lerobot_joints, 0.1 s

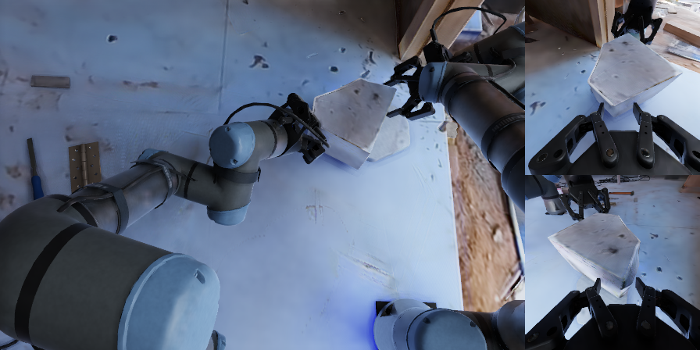R joints -92 -113 -108 -61 137 -107, 528 -258 96, -11 74 -67, 99 15 0, 70. L joints -106 -104 -135 6 65 29, 440 -83 107, 40 -56 -73, -81 -58 0, 60. Camera 74 16 973, 29 2 -96, 3 -100 -1
{"right_j1.pos": -91.9, "right_j2.pos": -113.4, "right_j3.pos": -107.8, "right_j4.pos": -60.8, "right_j5.pos": 137.2, "right_j6.pos": -106.8, "right_grip.pos": 79, "left_j1.pos": -106.1, "left_j2.pos": -104.1, "left_j3.pos": -134.8, "left_j4.pos": 5.7, "left_j5.pos": 65.1, "left_j6.pos": 28.9, "left_grip.pos": 68}

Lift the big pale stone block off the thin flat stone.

{"right_j1.pos": -91.9, "right_j2.pos": -113.4, "right_j3.pos": -107.8, "right_j4.pos": -60.8, "right_j5.pos": 137.2, "right_j6.pos": -106.8, "right_grip.pos": 75, "left_j1.pos": -106.1, "left_j2.pos": -104.1, "left_j3.pos": -134.8, "left_j4.pos": 5.7, "left_j5.pos": 65.1, "left_j6.pos": 28.9, "left_grip.pos": 71}
